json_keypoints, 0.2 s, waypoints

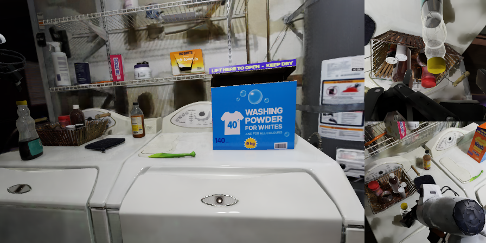R 251 549 282, 38 43 -82, -75 66 0, 81. Camera 185 -467 250, 69 71 -17, 71 -70 -7
{"arm": {"points": [205.9, 497.6, 379.8, 289.6, 516.2, 281.7, 213.2, 582.7, 281.4]}}

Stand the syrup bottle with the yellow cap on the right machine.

{"arm": {"points": [213.9, 505.8, 355.6, 295.6, 526.1, 257.5, 223.0, 589.2, 257.3]}}
